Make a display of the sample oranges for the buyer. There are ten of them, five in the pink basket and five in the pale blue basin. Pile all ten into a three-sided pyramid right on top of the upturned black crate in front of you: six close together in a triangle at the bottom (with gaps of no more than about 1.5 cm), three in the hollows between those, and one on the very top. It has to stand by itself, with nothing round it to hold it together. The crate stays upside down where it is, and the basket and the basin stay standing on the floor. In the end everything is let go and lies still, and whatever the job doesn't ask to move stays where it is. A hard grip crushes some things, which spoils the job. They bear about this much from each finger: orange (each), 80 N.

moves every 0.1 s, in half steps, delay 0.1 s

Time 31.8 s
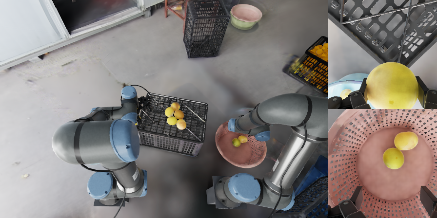C560 R645800375500600500585500448080 L461761381500600500552500414064

R524584499500510500500 L649480535500532500490
R506542499 L645490533500526500490
R504518500 L637498532500522500490
L601518522500512500490
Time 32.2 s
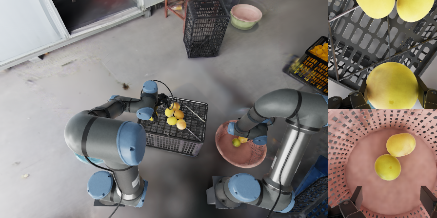C560 R649813375500600500581500442080 L484758387500600500536500407064

L568532516
L529526507
L515510504
hold
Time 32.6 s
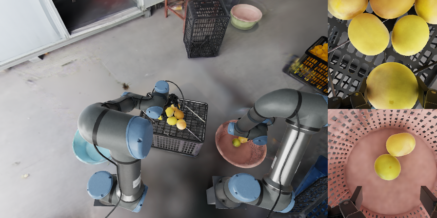C560 R649813375500600500581500442080 L499762390500600500531500405064

hold
R500526502 L500518500
R500554502 L498534500
R500602500 L498550498
R498628498 L498550498
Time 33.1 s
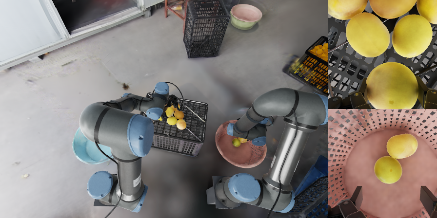C560 R650819375500600501581500442080 L499766390500600500531500405064

R498632496 L500546500
R498616496 L500540500
R500584496 L502528500
R500564498 L502520500
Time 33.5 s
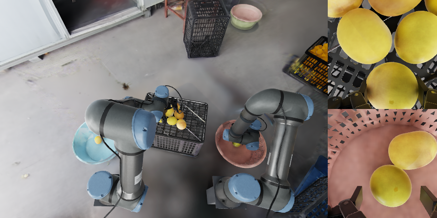C560 R649840375500600500581500442080 L499773390500600500531500405064

R500532498498500500460 L502510500498500500524
R498516498498500500460 L500506500498500500524
R498504496498500500460 L500502500500500500524
R498502498500500500460 L500502500500500500518
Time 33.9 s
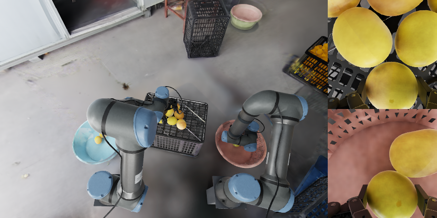C560 R650846375500600500581500442065 L499775390500600500531500405075

R500502498500498500460 L500502500500500500505
R500502498500498500460
R500502496500500500460
hold
